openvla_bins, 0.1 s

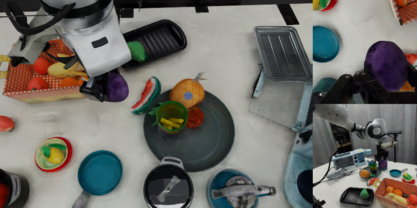R -101 -41 495, 0 42 91, 27 -87 41, 57. Camera 617, -1 -45 -89

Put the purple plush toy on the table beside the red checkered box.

117 125 130 128 127 126 49
